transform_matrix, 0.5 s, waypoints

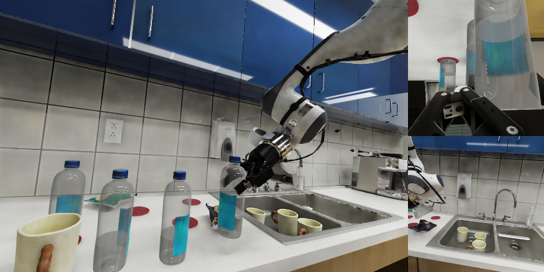R 412 187 170, -1 81 -59, -100 0 0, 67. Camera 32 441 271, 91 -40 6, -40 -91 8
matrix: 0.000 -1.000 -0.006 0.412 -0.592 -0.005 0.806 0.187 -0.806 0.003 -0.592 0.170; gripper: 0.067

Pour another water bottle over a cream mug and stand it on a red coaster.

matrix: -0.005 -1.000 0.002 0.409 -0.597 0.005 0.802 0.185 -0.802 0.003 -0.597 0.175; gripper: 0.028
